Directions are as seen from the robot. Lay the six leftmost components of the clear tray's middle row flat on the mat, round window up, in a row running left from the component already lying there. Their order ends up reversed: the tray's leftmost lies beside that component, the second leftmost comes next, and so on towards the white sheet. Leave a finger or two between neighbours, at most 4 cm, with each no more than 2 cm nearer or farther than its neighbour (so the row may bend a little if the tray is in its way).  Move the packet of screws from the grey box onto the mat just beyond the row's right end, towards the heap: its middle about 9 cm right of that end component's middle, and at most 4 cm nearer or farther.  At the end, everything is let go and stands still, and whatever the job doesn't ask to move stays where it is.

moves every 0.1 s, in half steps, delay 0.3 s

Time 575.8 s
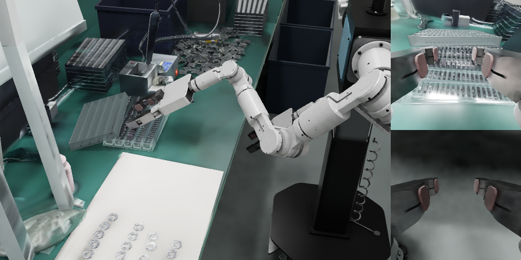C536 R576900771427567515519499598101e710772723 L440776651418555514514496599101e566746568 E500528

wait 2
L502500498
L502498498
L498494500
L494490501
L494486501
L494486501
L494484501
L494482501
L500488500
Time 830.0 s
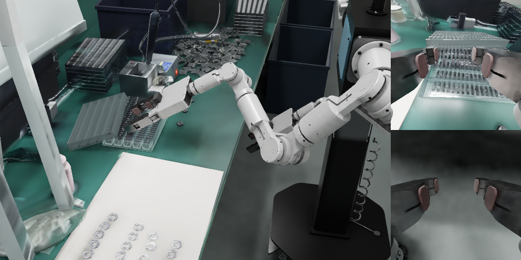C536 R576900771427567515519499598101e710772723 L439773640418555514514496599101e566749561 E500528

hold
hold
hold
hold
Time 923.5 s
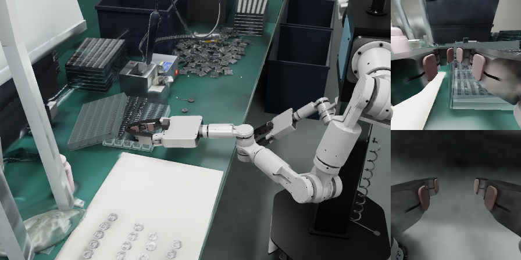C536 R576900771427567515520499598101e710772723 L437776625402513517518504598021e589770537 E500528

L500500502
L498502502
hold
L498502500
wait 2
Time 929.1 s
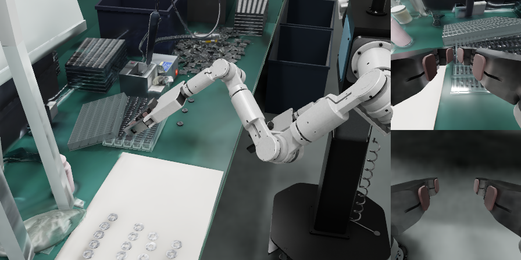C536 R577900771427567515520499598101e710772723 L438775627424564508519511598024e562745558 E500528

hold
hold
hold
hold
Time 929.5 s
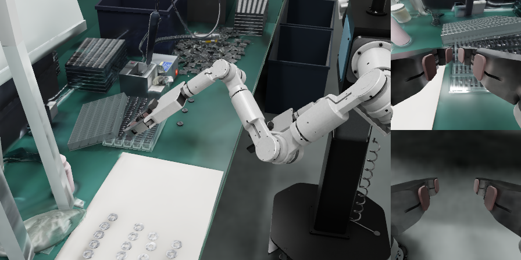C536 R577900771427567516520499598101e710772723 L438776627424565508519510598026e562744557 E500528

hold
hold
hold
hold
hold
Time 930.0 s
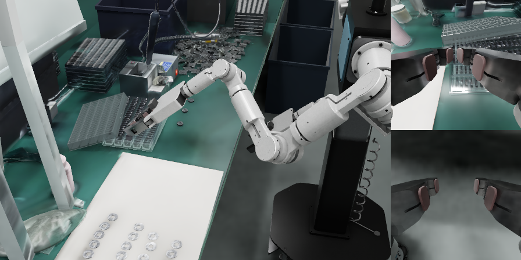C536 R577900771427567516520499598101e710772723 L438776627424564508519510598023e562744557 E500528

hold
hold
hold
hold
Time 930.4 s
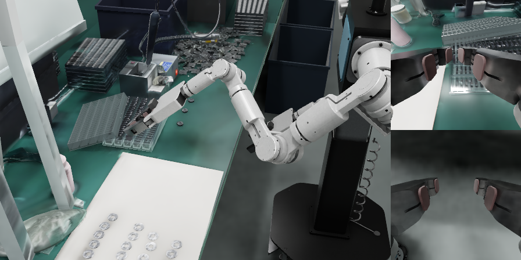C536 R577900771427567516520499598101e710772723 L438776627424564508519510598026e562744557 E500528

L498502498
L495500497
hold
hold
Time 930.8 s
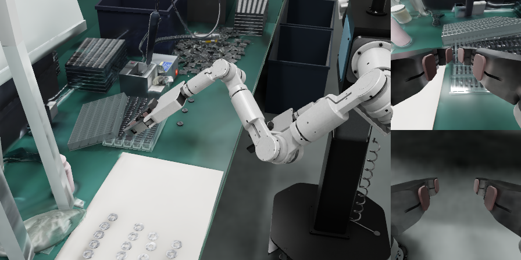C536 R577900771427567516520499598101e710772723 L438776627424564508519511598024e562744557 E500528

hold
hold
hold
hold
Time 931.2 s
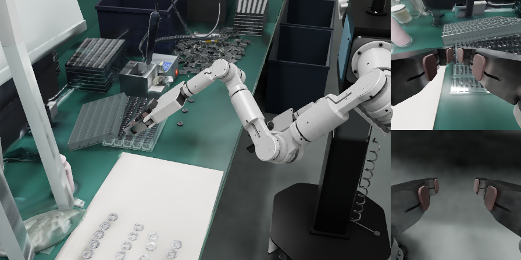C536 R577900771427567516520499598101e710772723 L438776627424564508519511598022e561744557 E500528

hold
hold
hold
L500502498
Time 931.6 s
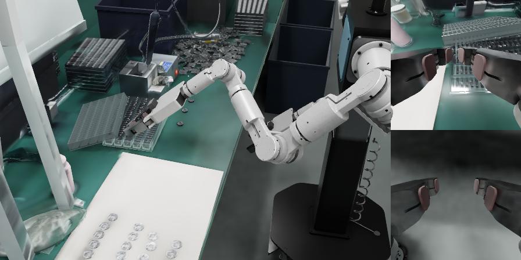C536 R577900771427567516520499598101e710772723 L438776627424564508519511598026e561744557 E500528

L499502496
L499504496
L500504498
L500504500
L500504500
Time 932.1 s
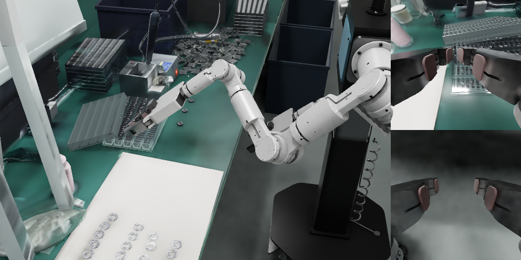C536 R577900771427567516520499598101e710772723 L437776626424564508519511598023e561744557 E500528

hold
hold
hold
hold
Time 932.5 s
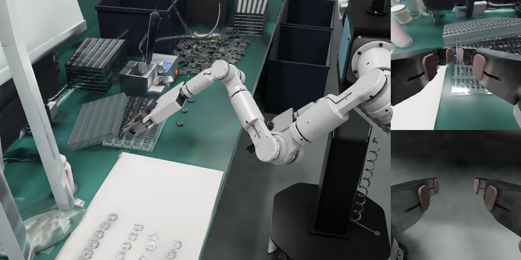C536 R577900771427567516520499598101e710772723 L437776626424564508519511598024e561744557 E500528

hold
hold
hold
hold
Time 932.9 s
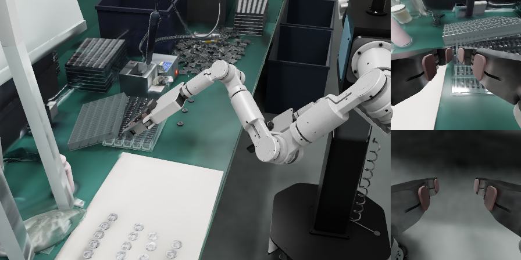C536 R577900771427567516520499598101e710772723 L437776626424564508519510598025e562744557 E500528

hold
hold
hold
hold
